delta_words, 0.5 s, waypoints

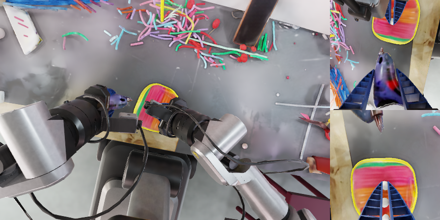R 29 670 -39, -45 86 22, 45 0 89, 11. L -112 567 -14, 21 96 21, -14 24 -96, 51. Camera 699, 8 99 -6, 100 -8 0

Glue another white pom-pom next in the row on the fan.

R up 7 near 1 tipaway 0 open 14 L right 0 tipaway 0 close 42
